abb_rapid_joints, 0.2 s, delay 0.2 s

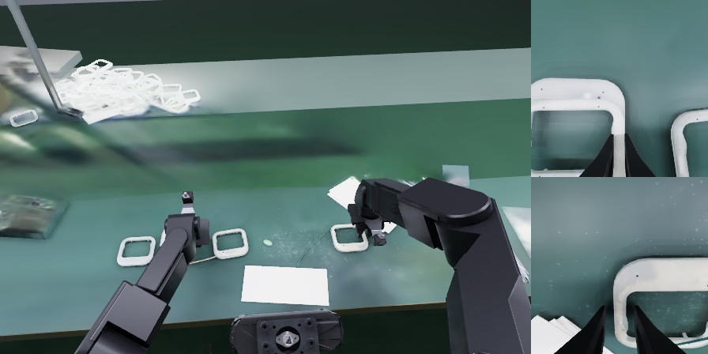R joints -73 23 113 -39 68 13 -59, 584 -286 14, -1 -1 -100, 1 100 -1, 25. L joints 39 -13 -35 63 30 24 -64, 596 182 24, 46 0 -89, 1 -100 0, 9. Camera -46 25 858, 72 -5 -69, -7 -100 -1
T_ROB_R: MoveAbsJ [-73.2,23.4,113.2,-38.9,68.1,13.4,-59.1], vmax, fine, tool0;
T_ROB_R: g_MoveTo 25.0;
T_ROB_L: MoveAbsJ [38.6,-13.2,-35.0,63.2,30.0,23.7,-63.9], vmax, fine, tool0;
T_ROB_L: g_MoveTo 9.1;

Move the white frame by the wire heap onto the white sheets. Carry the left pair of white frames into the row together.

T_ROB_R: MoveAbsJ [-80.3,31.0,113.3,-56.9,68.1,22.6,-59.5], vmax, fine, tool0;
T_ROB_R: g_MoveTo 49.6;
T_ROB_L: MoveAbsJ [34.1,-14.0,-34.3,67.9,28.5,24.6,-56.6], vmax, fine, tool0;
T_ROB_L: g_MoveTo 0.0;
